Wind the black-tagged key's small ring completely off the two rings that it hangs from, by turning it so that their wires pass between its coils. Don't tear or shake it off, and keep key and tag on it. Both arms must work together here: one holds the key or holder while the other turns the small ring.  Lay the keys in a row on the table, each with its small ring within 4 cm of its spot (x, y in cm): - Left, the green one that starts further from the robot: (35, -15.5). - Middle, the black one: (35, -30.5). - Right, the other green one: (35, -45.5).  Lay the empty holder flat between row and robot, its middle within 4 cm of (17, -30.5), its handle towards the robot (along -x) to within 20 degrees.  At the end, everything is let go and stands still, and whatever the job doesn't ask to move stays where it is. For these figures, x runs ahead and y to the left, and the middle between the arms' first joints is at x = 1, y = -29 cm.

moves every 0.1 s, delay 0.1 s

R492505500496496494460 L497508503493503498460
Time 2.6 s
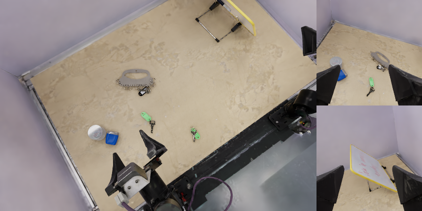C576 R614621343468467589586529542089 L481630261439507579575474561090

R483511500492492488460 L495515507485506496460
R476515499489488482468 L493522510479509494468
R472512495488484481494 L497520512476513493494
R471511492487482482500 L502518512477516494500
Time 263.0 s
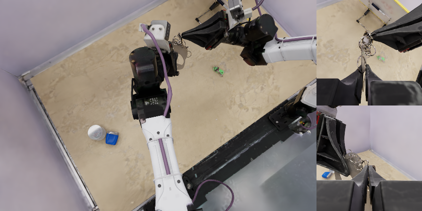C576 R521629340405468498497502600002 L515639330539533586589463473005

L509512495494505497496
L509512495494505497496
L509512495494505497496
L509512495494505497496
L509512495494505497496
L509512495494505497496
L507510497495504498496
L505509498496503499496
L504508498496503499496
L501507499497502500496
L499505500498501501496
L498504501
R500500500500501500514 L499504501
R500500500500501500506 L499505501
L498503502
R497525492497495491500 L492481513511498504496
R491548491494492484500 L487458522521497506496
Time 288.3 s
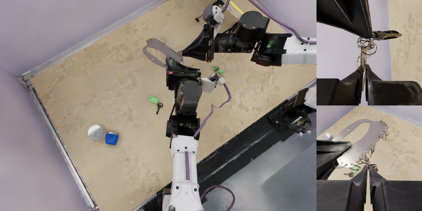C576 R522646335403521513517522596003 L512646329500525597502597475005

R499488502 L486497500502494499496
R500491501 L487499499501494499496
R501494500 L488502499499495500496
R501496500 L489504498498495501496
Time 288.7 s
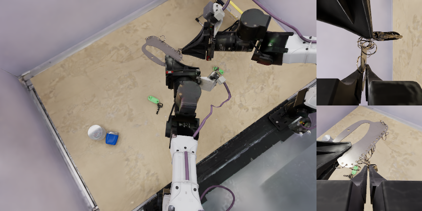C576 R521644335403520514518521596003 L511643329500521598504598479005

R501497500 L489505498498495501496
R501497500 L489505498498495501496
R500498500 L489505498498495501496
L489506498498495501496
L489506498498495501496
L489506498497495502496
L490506498497496502496
L490506498497496502496
R500499499499500501507 L490506498497496502496
L490506498497496502496
L490506498497496502496
L491506498497496502496
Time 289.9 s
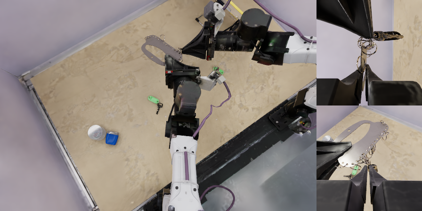C576 R521643335403520514518521596004 L511643329499520598505598480005

L491506498497496502496
L492506498497496502496
L492506498497496502496
L492506498497496502496
L493506498497496501496
L493506498498496501496
L493505498498497501496
L494505498498497501496
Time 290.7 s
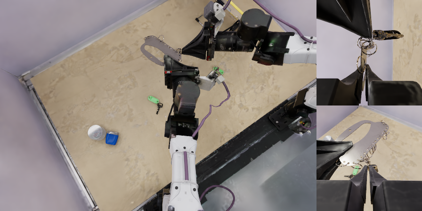C576 R521643335403520514518521596004 L510643329499521598505598479005

L494505498498497501496
L495505498498497501496
L496504499498497501496
R501502501 L497504499499498501496
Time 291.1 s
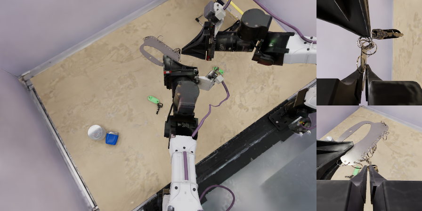C576 R521642335403519514518521596004 L510644329498521598505598479005

R501502501 L497503499
R501503501 L498503499
R501505501
R500511502500500497507 L529494507502512499496
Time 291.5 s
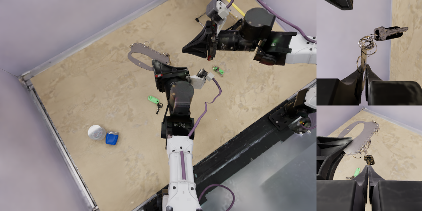C576 R521640334402517513517521596000 L501646327484524596506597476005

R499514502499500496500 L542490512504518498496
R499514502499500496500 L540491512504518497496
R498514501499500496500 L530491511504516497496
R498513501499500497500 L522491510504513497496
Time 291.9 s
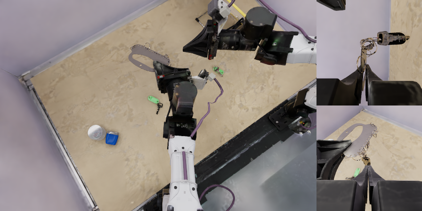C576 R522639335402516514517521596000 L501647326482525595505597475005

R498511501 L518491508503511498496
R499507500 L515492507503509498496
R500503500 L512493506502507499496
L509494505502506499496
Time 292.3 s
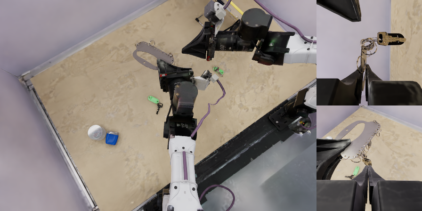C576 R521642335403519514518522596000 L505646327489524596505597476005

L506496503501504499496
L503499501
hold
L499501500
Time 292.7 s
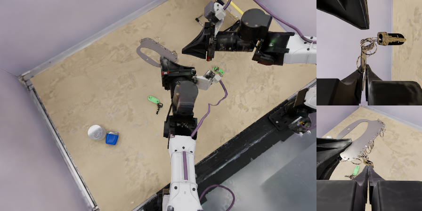C576 R521643335403520514518522596000 L507644328494522597505597478005

L498502499
L498502499
L498503499
L498502499
L498502499
L498502499
L498502499
R500498500501500500500 L497502500500502501496
R500498500502500500500 L497501500501505502496
R500498499503500500500 L497500500501509503496
R500498499504499500500 L495499500502511503496
